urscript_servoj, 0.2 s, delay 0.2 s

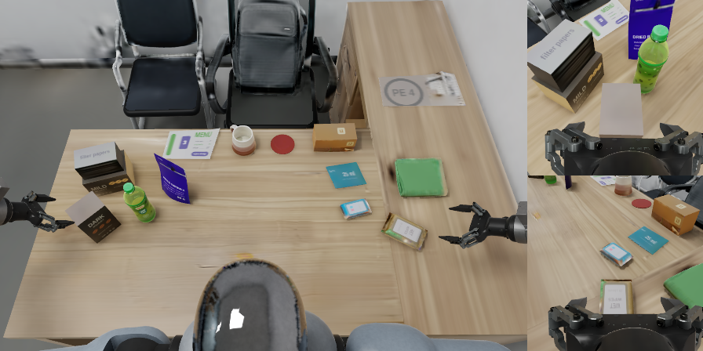R joints -15 -2 -36 64 59 15 -76, 392 -542 155, 37 64 -67, 87 -50 0, 100. L joints 101 -7 -79 -75 -27 23 80, 422 568 197, 38 -38 -84, -71 -71 0, 103. Camera -41 -21 1197, 50 1 -87, 0 -100 -1
servoj([-0.2686, -0.0420, -0.6339, 1.1147, 1.0346, 0.2646, -1.3328]) # right
rq_move(8) # right
servoj([1.7684, -0.1224, -1.3718, -1.3023, -0.4777, 0.4079, 1.3909]) # left
rq_move(1) # left

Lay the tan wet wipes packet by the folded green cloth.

halt
